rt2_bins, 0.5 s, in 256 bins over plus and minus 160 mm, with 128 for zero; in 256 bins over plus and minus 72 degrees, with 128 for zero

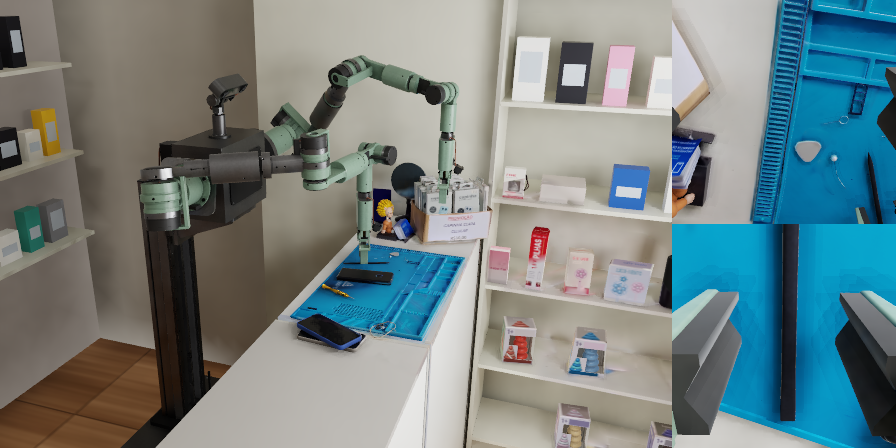R 386 80 27, 0 0 -100, 37 -93 0, 38. L 597 235 190, 0 -1 -100, 11 -99 1, 73. Camera 937 -1676 804, -32 88 -34, 94 34 0

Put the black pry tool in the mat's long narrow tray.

0 128 128 120 128 128 128 187 128 128 128 128 128 128 0
